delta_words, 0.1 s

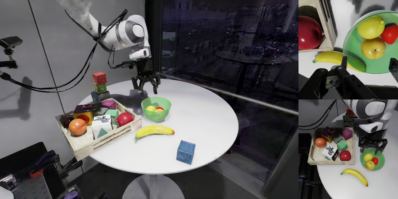R -2 322 646, 16 94 -29, 85 1 52, 66. Camera 457, 0 47 88, 100 1 0

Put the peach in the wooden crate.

R right 26 down 8 away 10 tipnear 1 cw 4 tipright 1 open 1
